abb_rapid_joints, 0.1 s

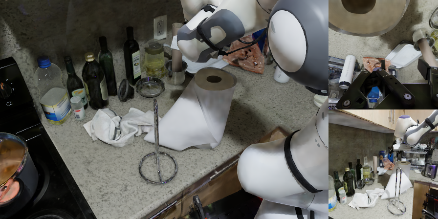R joints -39 -16 32 -140 -26 150 61, 540 -113 324, 35 -39 -85, 75 66 1, 62. Camera -165 379 846, 66 -32 -69, -44 -90 0
MoveAbsJ [-39.3,-15.6,31.8,-140.3,-25.9,149.8,60.8], vmax, fine, tool0;
g_MoveTo 62.1;

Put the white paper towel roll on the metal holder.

MoveAbsJ [-34.9,-30.1,30.3,-149.4,-17.9,141.7,65.8], vmax, fine, tool0;
g_MoveTo 62.0;
